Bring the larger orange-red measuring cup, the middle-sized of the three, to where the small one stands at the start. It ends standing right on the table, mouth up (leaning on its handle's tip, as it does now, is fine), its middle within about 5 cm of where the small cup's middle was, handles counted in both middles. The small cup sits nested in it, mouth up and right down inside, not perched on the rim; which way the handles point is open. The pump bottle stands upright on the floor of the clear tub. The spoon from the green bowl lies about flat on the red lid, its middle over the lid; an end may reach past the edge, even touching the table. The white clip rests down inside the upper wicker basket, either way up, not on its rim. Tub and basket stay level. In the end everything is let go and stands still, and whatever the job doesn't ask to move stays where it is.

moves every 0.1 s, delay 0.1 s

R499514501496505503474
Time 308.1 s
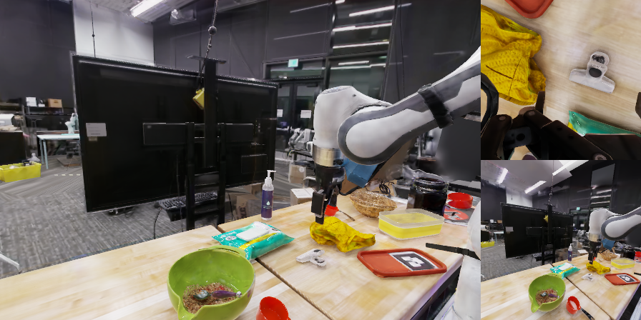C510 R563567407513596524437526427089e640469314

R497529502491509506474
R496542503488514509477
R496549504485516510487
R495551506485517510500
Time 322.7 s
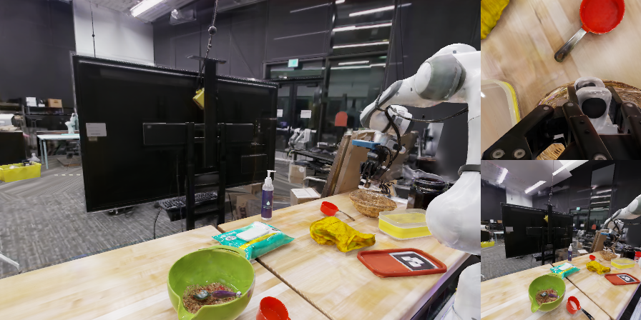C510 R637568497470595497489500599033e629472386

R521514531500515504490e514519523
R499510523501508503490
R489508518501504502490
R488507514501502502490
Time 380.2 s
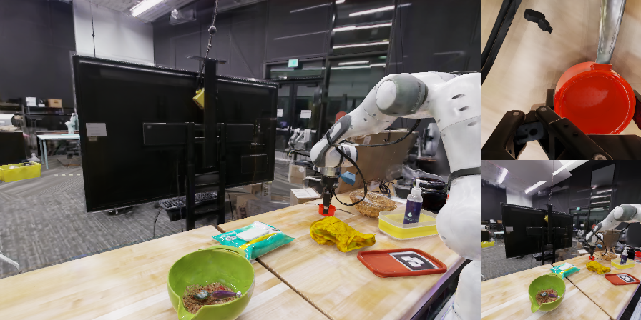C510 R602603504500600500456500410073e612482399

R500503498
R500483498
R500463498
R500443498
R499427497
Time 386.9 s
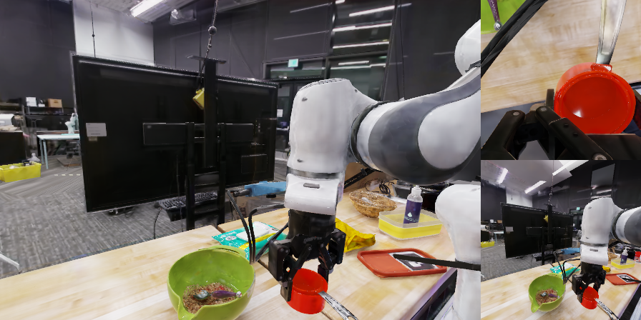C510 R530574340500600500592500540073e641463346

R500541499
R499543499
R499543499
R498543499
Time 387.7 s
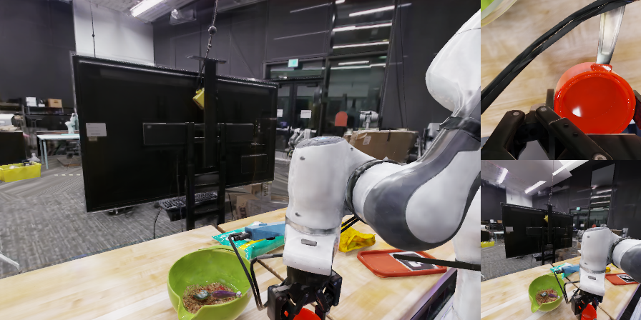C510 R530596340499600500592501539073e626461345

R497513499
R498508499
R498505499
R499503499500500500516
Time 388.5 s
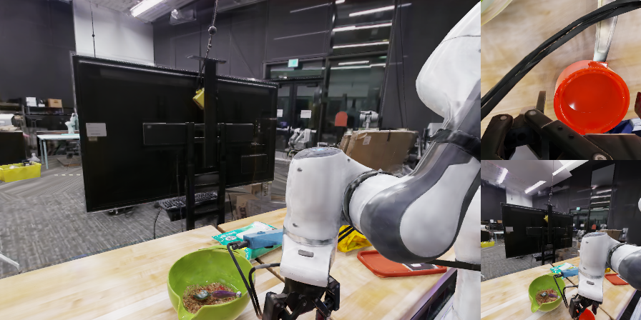C510 R530600340499600500592501539088e621460345

R500503499
R500502499
hold
R498500499
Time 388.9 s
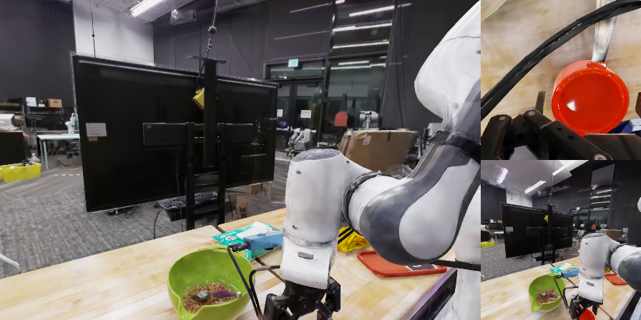C510 R530600340500600500592500539089e621460345

R498499499
R498499499
R498499499
R499487499
R499475499
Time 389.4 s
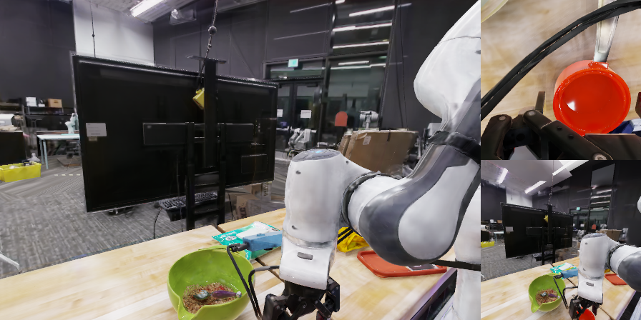C510 R530600340500600500592500539089e621460345

R501463500
R504455500
R507450500500500500460
R509449501500500500460
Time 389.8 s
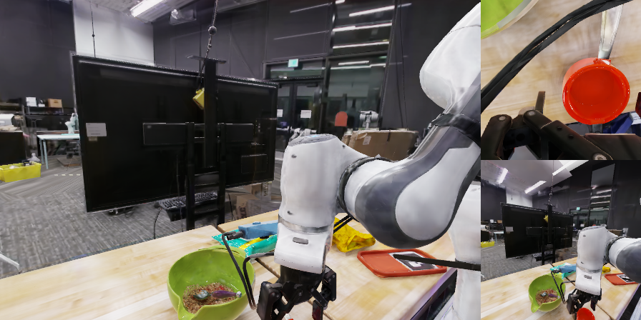C510 R527593340500600500592501539087e625461345

R510450501500500499460
R510451501500500499468
R510464501500500499477
R510477501500500499486
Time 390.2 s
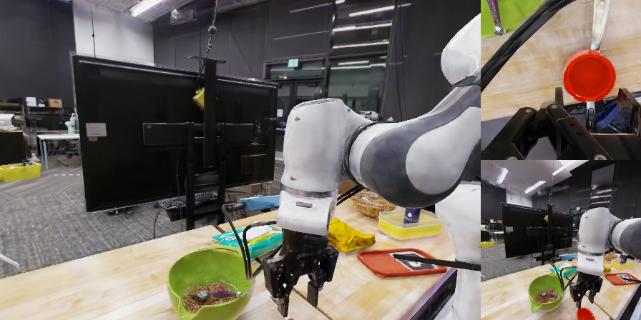C510 R527580340499600499592501539053e635462346

R510489501501500498495
R510495501
R509497502
R508497502
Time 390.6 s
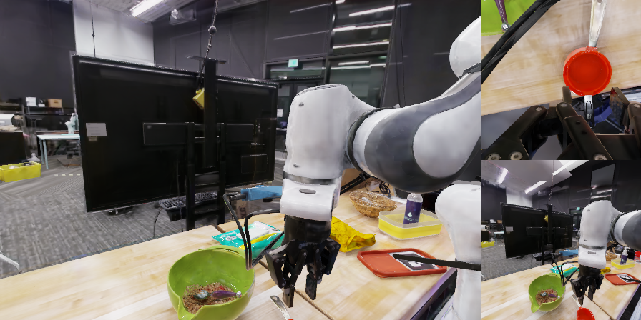C510 R528576339499600500592501540044e638462346

R507496502
R504496502
R502497502
R501498502
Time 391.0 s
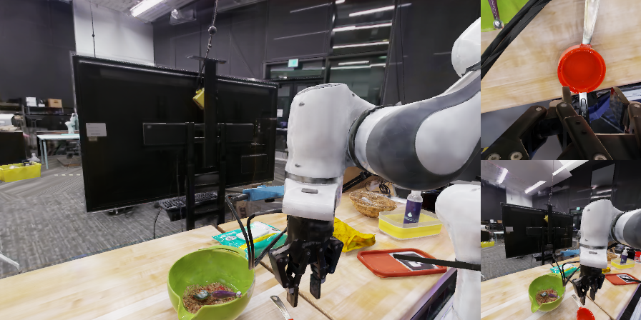C510 R529576339501600500592500540044e639463346

R500500502
R500501502
R500501502
R500501502
R500501502
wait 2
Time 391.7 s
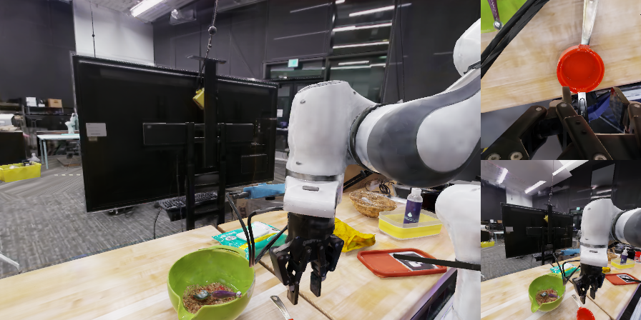C510 R530575340500600500592500540044e640463346

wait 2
R495499501500499500500e496499500
R481493505500495500500e484496498
R461485511500490500500e466493497
R439479519499483500500e445491496
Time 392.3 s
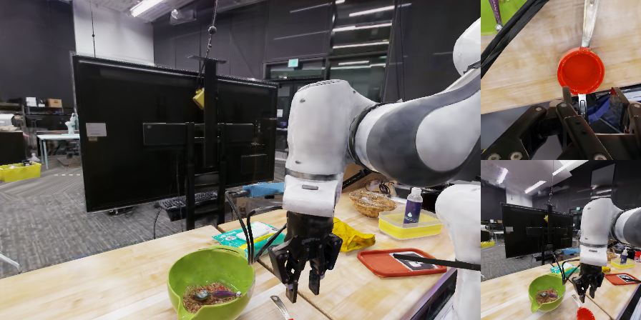C510 R528574341499600501591500541044e638462345

R423478526499478499500e426491497
R415482532499475497500e414494499
R415488533499476496500e411498502
R424495530499478496500e417502504
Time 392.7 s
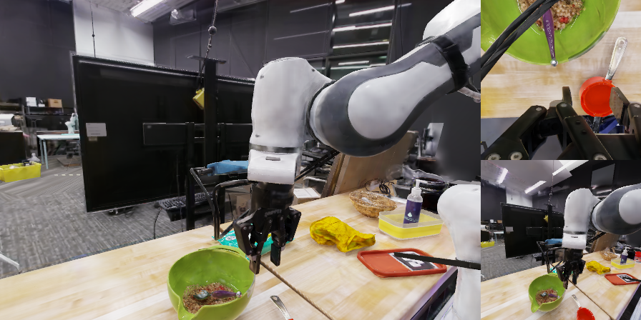C510 R510565348497600501582502557044e626461345

R442501522499483496500e434504505
R463504511499488497500e455505504
R479504503499492498500
R489502498499495498500
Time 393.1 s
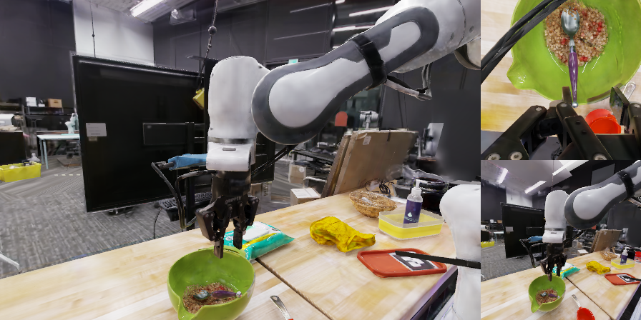C510 R495564356499600501574500567044e610461345

R494501498499496499500
R495501498499496499500
R495502498499496499500
R496503498499497499500
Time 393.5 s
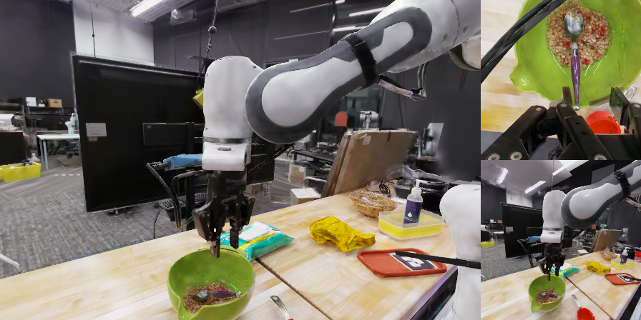C510 R494564356500600501572500569044e608461346

R496503498
R497502497
R499501497
R500500497
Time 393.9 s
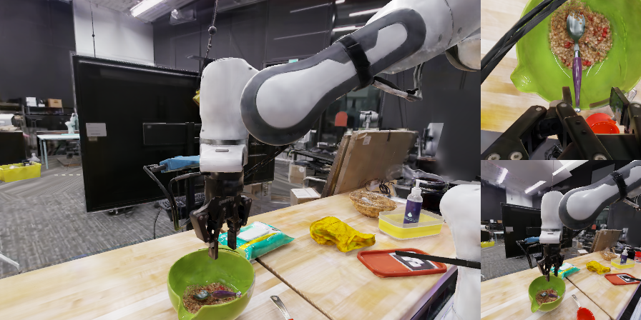C510 R493565356500600501571499571044e606462346

R501499498
R501499498
R501499499
hold
hold
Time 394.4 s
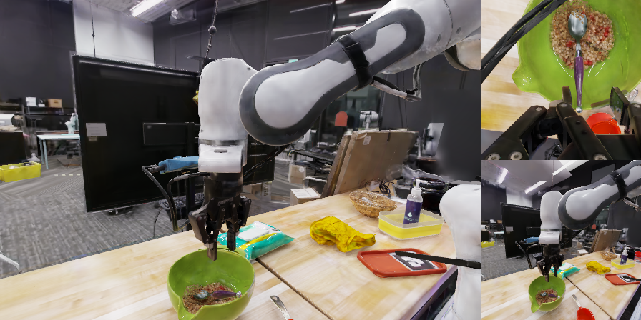C510 R492565355501600500570499571044e606462346

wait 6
R500514500
R499529500
R499539500
R495550500
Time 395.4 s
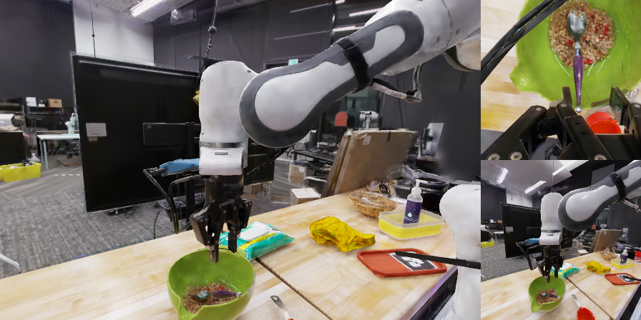C510 R493567355501600500571499571044e605462346

R493555500
R492553500
R493543500
R494533500
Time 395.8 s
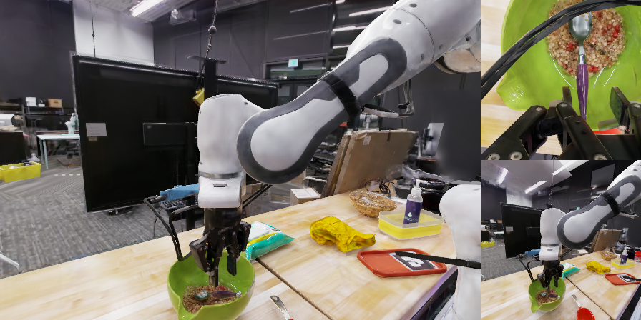C510 R493581355502600500571499571044e600463346

R494522500
R495515500
R495510500
R496508500
